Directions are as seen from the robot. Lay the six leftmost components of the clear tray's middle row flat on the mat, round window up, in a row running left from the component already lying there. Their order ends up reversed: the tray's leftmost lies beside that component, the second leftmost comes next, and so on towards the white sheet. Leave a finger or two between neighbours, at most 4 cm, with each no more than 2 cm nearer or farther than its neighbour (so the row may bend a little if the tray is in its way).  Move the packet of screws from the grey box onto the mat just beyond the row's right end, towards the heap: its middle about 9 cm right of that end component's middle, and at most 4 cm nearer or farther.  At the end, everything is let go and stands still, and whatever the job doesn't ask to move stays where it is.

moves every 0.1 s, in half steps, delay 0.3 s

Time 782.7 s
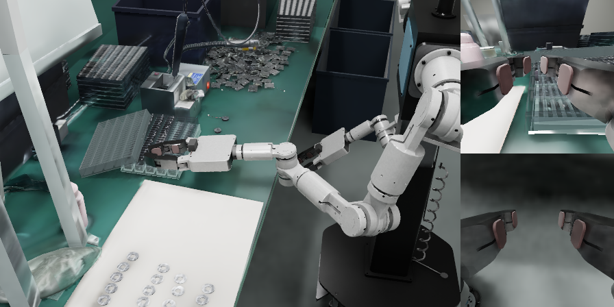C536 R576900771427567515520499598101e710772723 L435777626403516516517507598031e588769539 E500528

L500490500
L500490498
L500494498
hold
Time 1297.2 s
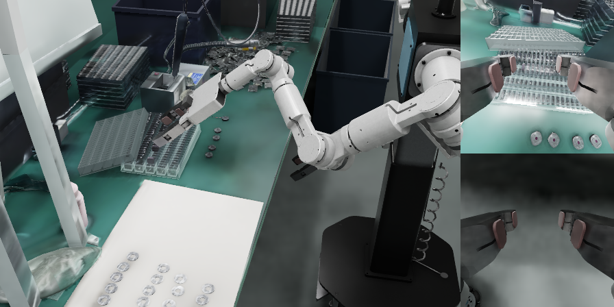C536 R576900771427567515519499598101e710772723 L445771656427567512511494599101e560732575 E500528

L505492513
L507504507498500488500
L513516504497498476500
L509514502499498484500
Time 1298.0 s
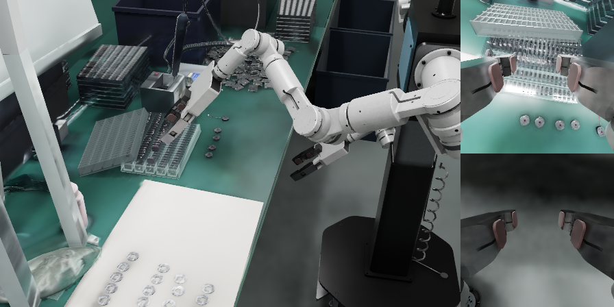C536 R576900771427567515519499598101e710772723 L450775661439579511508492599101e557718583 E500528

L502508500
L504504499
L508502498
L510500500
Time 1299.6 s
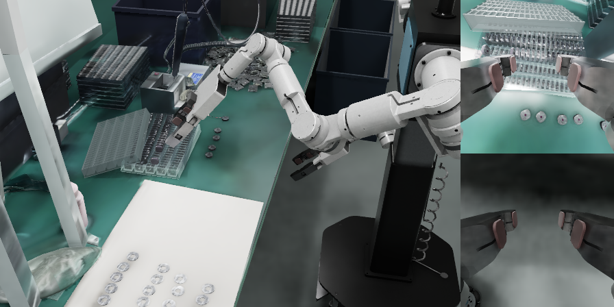C536 R576900771427567515520499598101e710772723 L453776659439578511508493599101e555720579 E500528

L481478498502502518500
L483482497500504520500
L491494498498504513500
L493500497499502506500
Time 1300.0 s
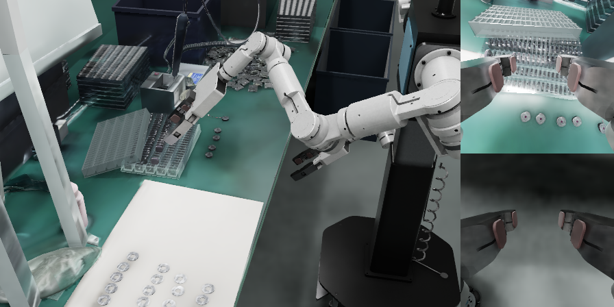C536 R576900771427567515520499598101e710772723 L450772659433573511509493599101e555721577 E500528

L492502500499502506500e512528500
L492502500500502508500e517532503
L494504499502500508500
L494504499501500506500
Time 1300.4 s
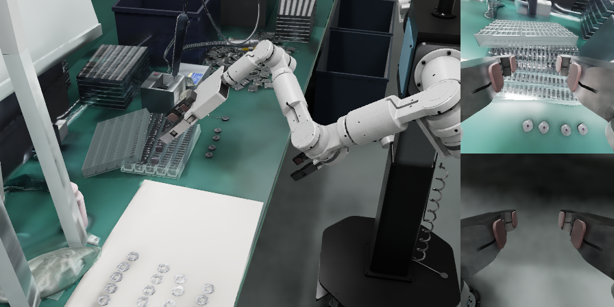C536 R576900771427567515520499598101e710772723 L448771658428569511511495599101e556726574 E500528

L494502499499500504500
L496500499499502504500
L496500499501502504500e515524501
L493504497501500504500e517526505
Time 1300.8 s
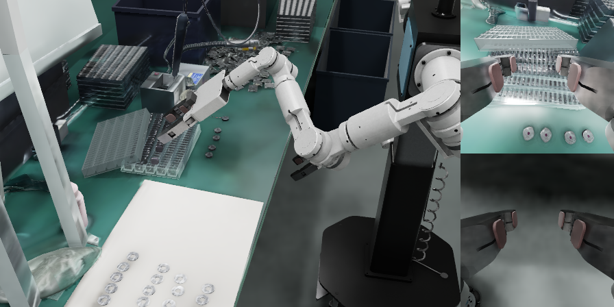C536 R576900771427567515520499598101e710772723 L446771659425565512512495599101e558731574 E500528

L498506500501500504500
L496502501499500504500
L496502501499500506500
L496502499501500506500
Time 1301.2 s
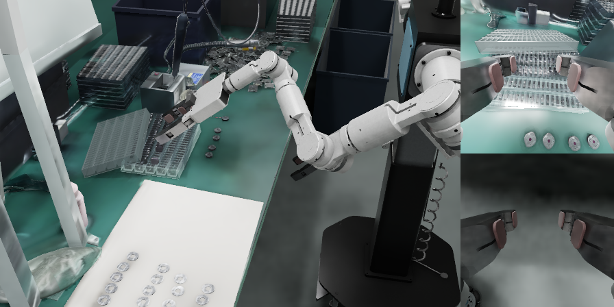C536 R576900771427567515520499598101e710772723 L445772658423563513513496599101e560734573 E500528

L498504498501500504500
L496504499501500506500e519526502
L496506501501500506500e521530504
L500510500501500504500
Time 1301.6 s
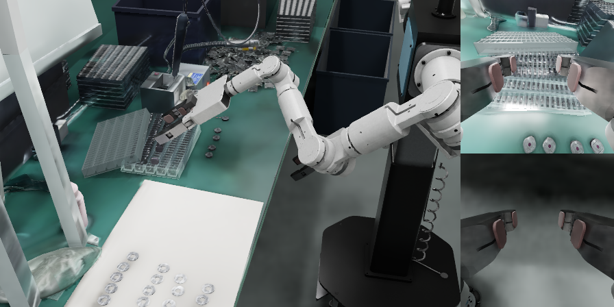C536 R577900771427567515520499598101e710772723 L444772658420559513513496599101e562738573 E500528

L500504500
hold
hold
hold
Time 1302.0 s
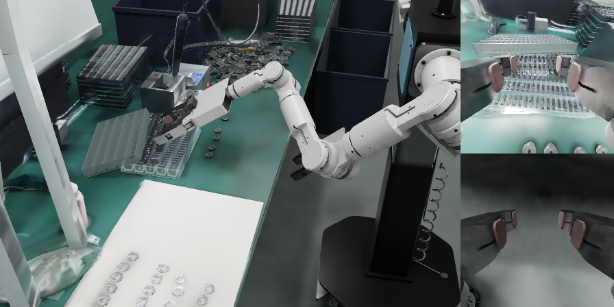C536 R577900771427567515520499598101e710772723 L444773659419557514514496599101e563741573 E500528

L500502500
L498504498
L498504498
L500506500
L500506500e511510506
L500506500e512512508
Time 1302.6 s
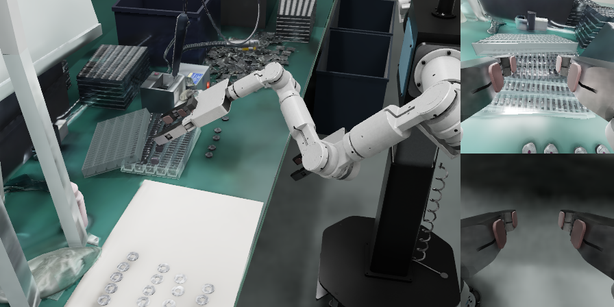C536 R577900771427567515520499598101e710772723 L444773659419556514514496599101e564741572 E500528

L502506500
L502506500
L500506500
L500506500
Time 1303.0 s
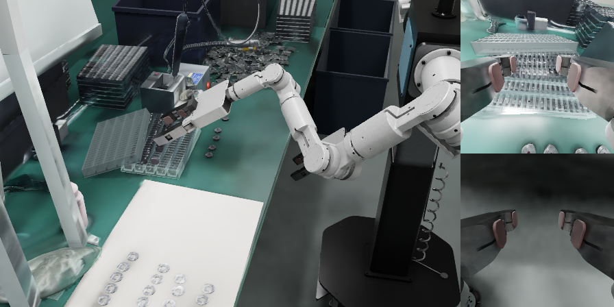C536 R577900771427567515520499598101e710772723 L444774659419556514514495599101e565743573 E500528

hold
L500504500
L500504500
hold
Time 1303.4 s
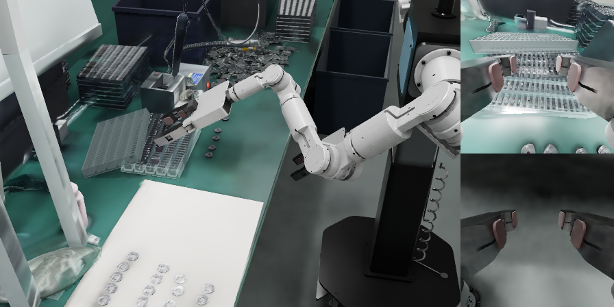C536 R577900771427567515520499598101e710772723 L444775659419556515514495599101e565743573 E500528

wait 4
L498502500
L496506499
L496504499
hold
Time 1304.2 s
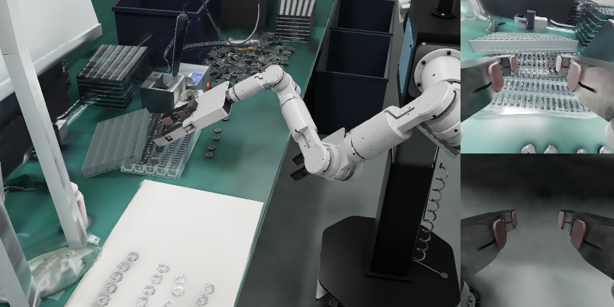C536 R577900771427567515520499598101e710772723 L443775659418556514515496599101e565743573 E500528

L496502501
L496502501
L496502501
L496500501
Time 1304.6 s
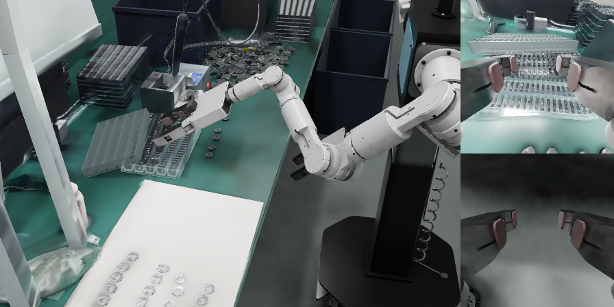C536 R577900771427567515520499598101e710772723 L443775660418555515515496599101e565743573 E500528

L496502501
L496504501
L496502501
L496502501
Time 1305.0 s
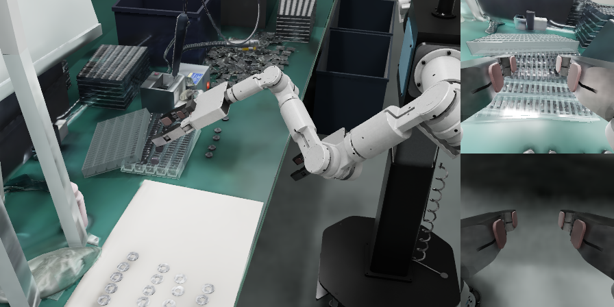C536 R577900771427567515520499598101e710772723 L442776660418555515515496599101e565743573 E500528

hold
hold
L502500500
L504498497
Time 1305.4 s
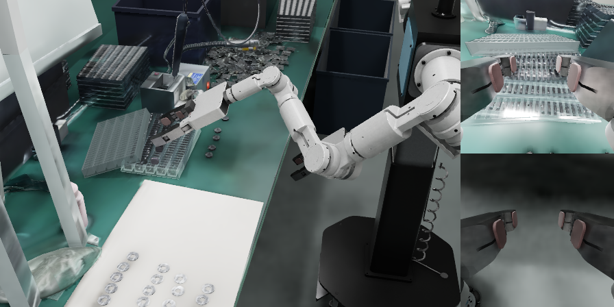C536 R576900771427567515520499598101e710772723 L441776660418555515515496599101e565742573 E500528

hold
hold
L498502500
L496504501
hold
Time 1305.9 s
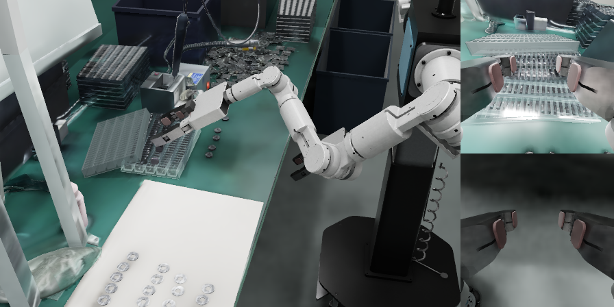C536 R576900771427567515520499598101e710772723 L442776660418555515515496599101e565743573 E500528

hold
hold
L502500500
L504498499
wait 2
L498502500
hold
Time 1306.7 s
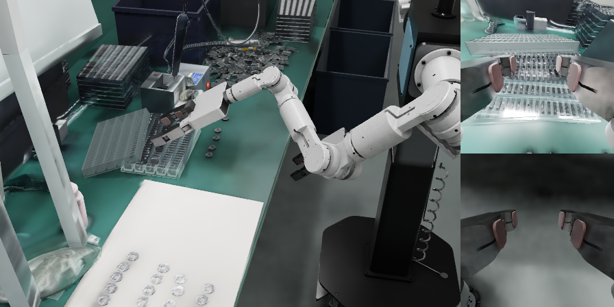C536 R576900771427567515520499598101e710772723 L441776660418555515515496599101e565742573 E500528

L498500500
hold
hold
L502500498
L504498499
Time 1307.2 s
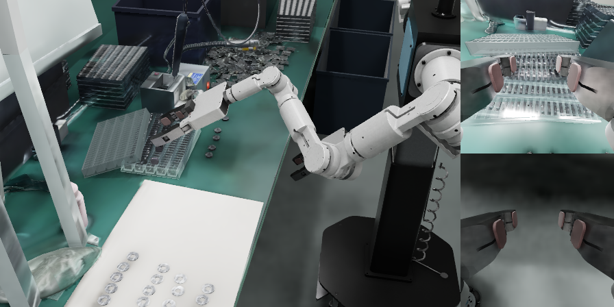C536 R576900771427567515520499598101e710772723 L441776660418555515515496599101e565742573 E500528

hold
hold
L498500500
L498502500
L498502500
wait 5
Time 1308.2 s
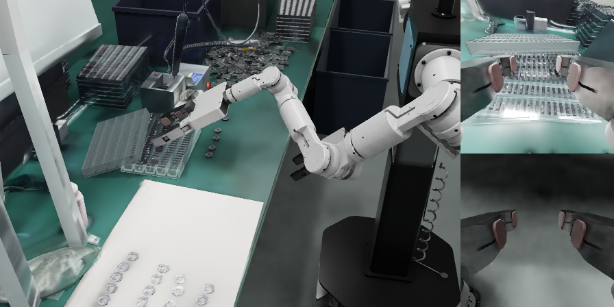C536 R576900771427567515520499598101e710772723 L441776660418555515515496599101e565742573 E500528

hold
L500500498
L502498498
L498494498
L494490501
L494488501
L492484502
L494484499
L496484501
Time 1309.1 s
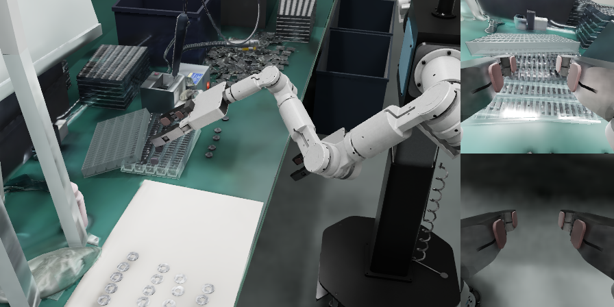C536 R576900771427567515520499598101e710772723 L441775659418556515514495599101e565742573 E500528

L500490502
L504494499
L506496499
L504496501
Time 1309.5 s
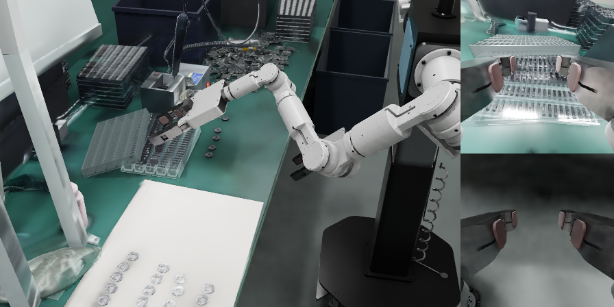C536 R576900771427567515520499598101e710772723 L440774659418556514514495599101e564741573 E500528

L504496499
L504498499
L504498499
hold
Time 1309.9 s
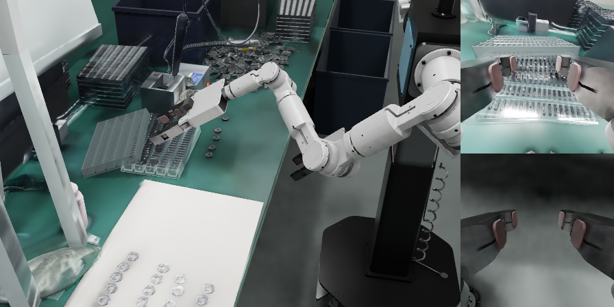C536 R576900771427567515520499598101e710772723 L441773658418556514514495599101e564741573 E500528

L504500499
L504500501
L504500499
L506500499
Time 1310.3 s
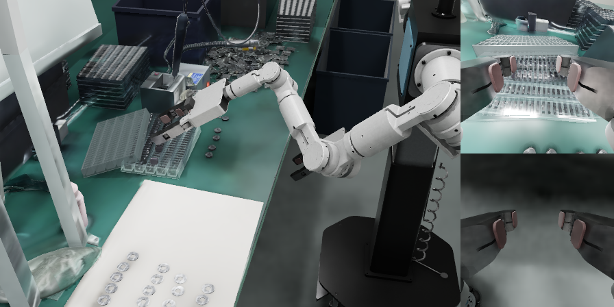C536 R576900771427567515520499598101e710772723 L442773658419556514514495599101e564741573 E500528

L506500499
L504500499
hold
hold
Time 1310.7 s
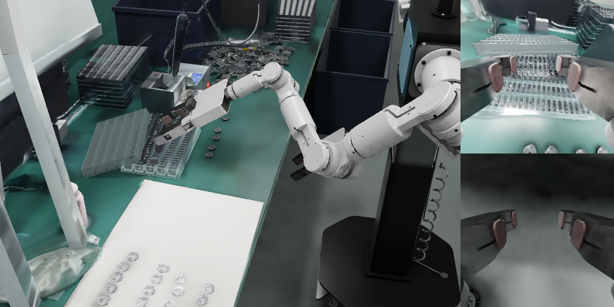C536 R576900771427567515520499598101e710772723 L443773658419556514514495599101e565742573 E500528

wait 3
L498502502
L498504502
L498504502
hold
L498504500
L500506500
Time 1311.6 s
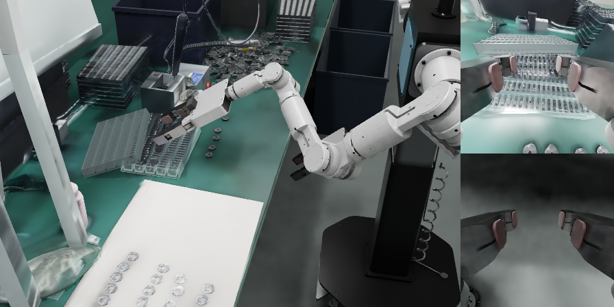C536 R576900771427567515520499598101e710772723 L443773658419556514514495599101e565742573 E500528

L500504500
L500504502
L500504500
L500504500
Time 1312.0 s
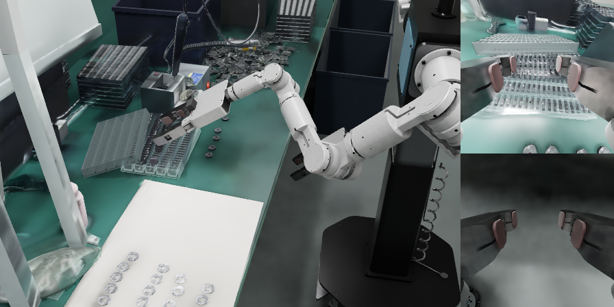C536 R576900771427567515520499598101e710772723 L443774659419556514514496599101e565742573 E500528

L500506500
L500504500
L500504500
L500504500
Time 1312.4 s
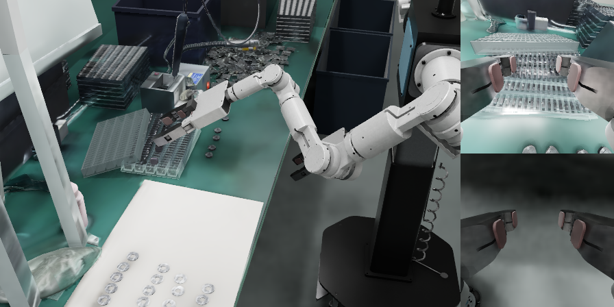C536 R576900771427567515520499598101e710772723 L443775659419556514514495599101e565743573 E500528

hold
hold
hold
hold
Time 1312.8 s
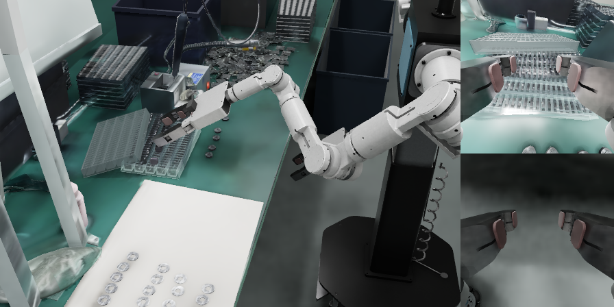C536 R576900771427567515520499598101e710772723 L443775659418556514514496599101e565743573 E500528

L500504500
L498506498
L495504497
L496502499
hold
L498502500
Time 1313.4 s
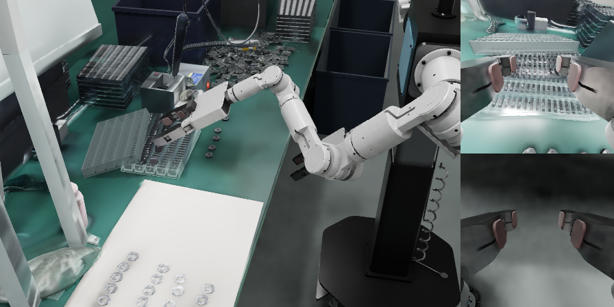C536 R576900771427567515520499598101e710772723 L442775659418555515515496599101e565743573 E500528

L496502501
L496502501
L496502499
hold
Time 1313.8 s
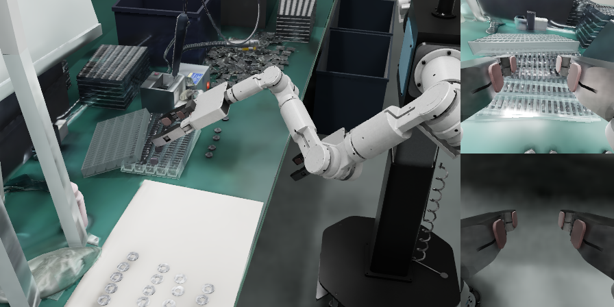C536 R576900771427567515520499598101e710772723 L442775659418555515515496599101e565743573 E500528

L498502500
L496504501
hold
hold
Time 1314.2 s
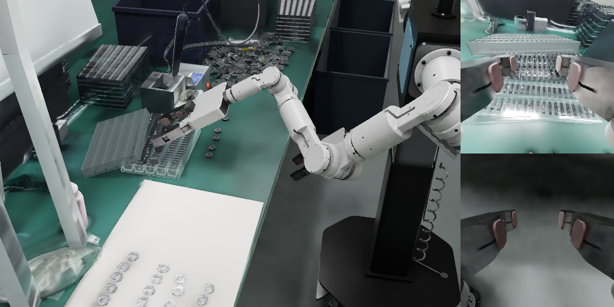C536 R576900771427567515520499598101e710772723 L441776659418555515515496599101e565742573 E500528

L502500500
L504498499
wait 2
L500502500
L498504500
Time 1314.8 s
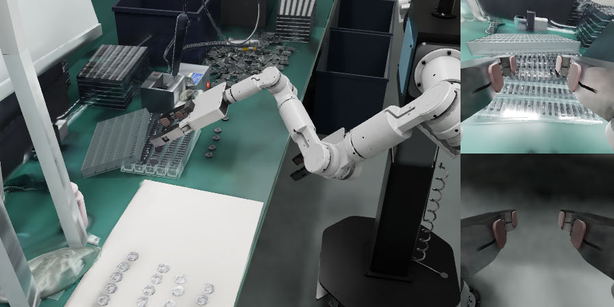C536 R576900771427567515519499598101e710772723 L441776659418555515515496599101e565742573 E500528

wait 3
L502500500
L504498499
hold
hold
L498502500
L496502499
hold
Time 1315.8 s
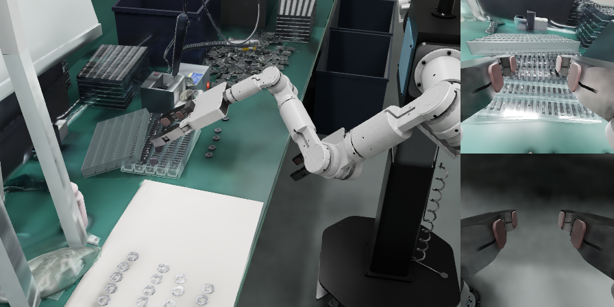C536 R576900771427567515519499598101e710772723 L441776659418555515515496599101e565742573 E500528

hold
hold
L502500500
L504498499
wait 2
L498500500
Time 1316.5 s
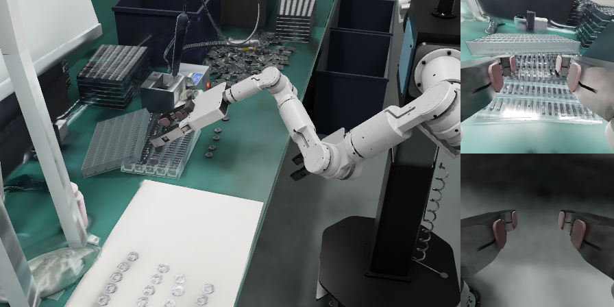C536 R576900771427567515519499598101e710772723 L441776659418555515515496599101e565742573 E500528

L496502501
hold
hold
hold
hold
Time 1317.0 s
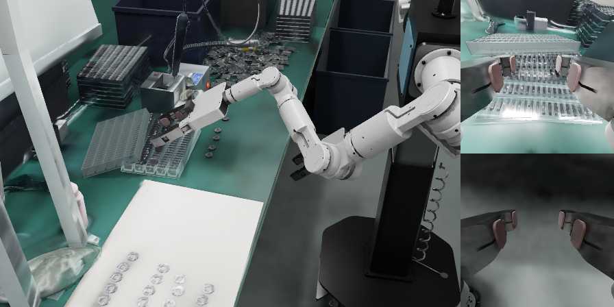C536 R576900771427567515519499598101e710772723 L441776659418555515515496599101e565742573 E500528

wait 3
L500500500
L502498500
L498492498
L494490499
L494488501
L493484504
L494484501
L494484499
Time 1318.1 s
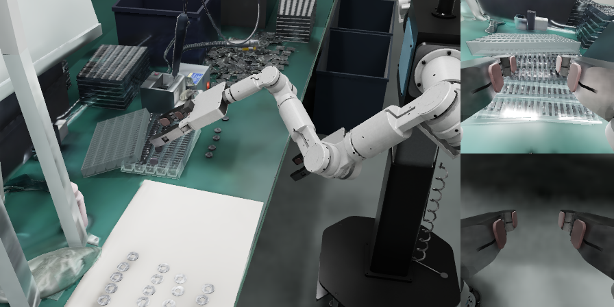C536 R576900771427567515519499598101e710772723 L441776659418556515515495599101e565742573 E500528

L500490502
L504494501
L504496499
L504496499
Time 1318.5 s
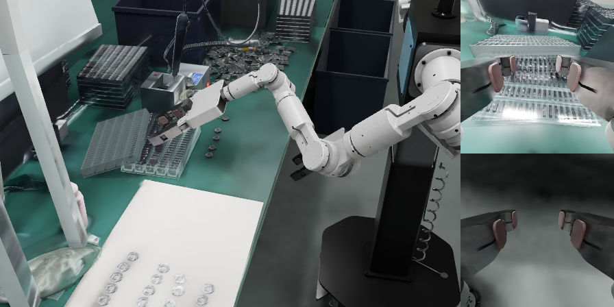C536 R576900771427567515519499598101e710772723 L439773658418556514514495599101e564740573 E500528

L504496501
L504498501
L504498501
L504500499
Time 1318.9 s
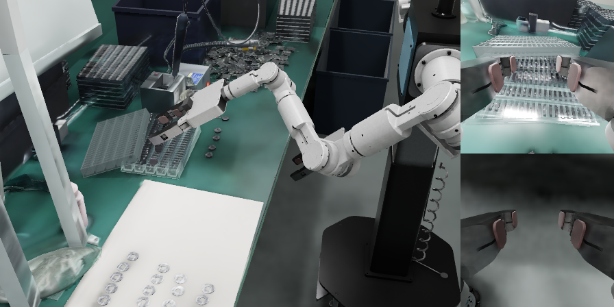C536 R576900771427567515519499598101e710772723 L440773658418556514513495599101e564740573 E500528

L506500499
L506500499
L504500501
L504500499
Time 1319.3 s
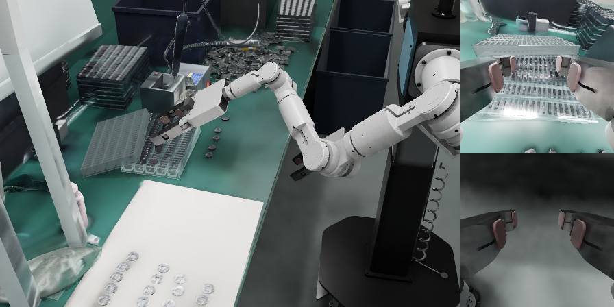C536 R576900771427567515519499598101e710772723 L442773658419556514514495599101e564741573 E500528

hold
hold
hold
hold
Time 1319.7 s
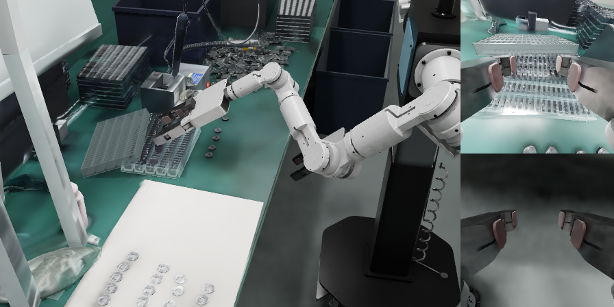C536 R576900771427567515519499598101e710772723 L442773658419556514514495599101e565742573 E500528

hold
L500502500
L500504500
L500504500
L500506500
L500506500
L500506500
L500504500
L500504500
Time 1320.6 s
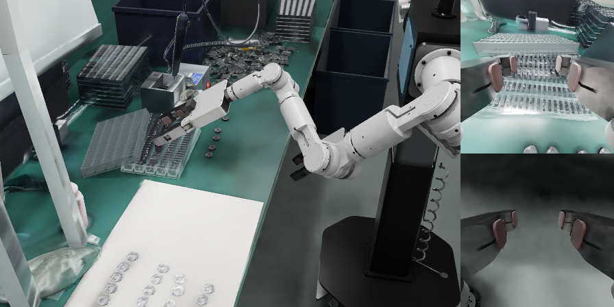C536 R576900771427567515519499598101e710772723 L443774658419556514514496599101e565742573 E500528

L500506500
L500506500
hold
L500504500
L500504500
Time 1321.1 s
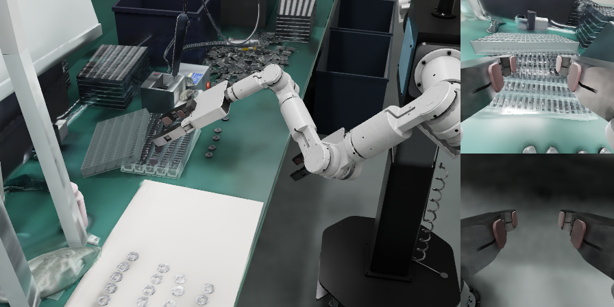C536 R576900771427567515519499598101e710772723 L443775659419556514514495599101e565742573 E500528

hold
hold
hold
hold
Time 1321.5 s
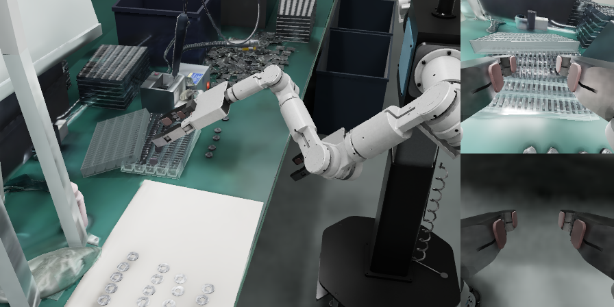C536 R576900771427567515519499598101e710772723 L443775659418556514514496599101e565743573 E500528

hold
L498494498502498500500
L498490498506496499500
L498488498506496499500
L497488496506496499500
L497494496
L498502498
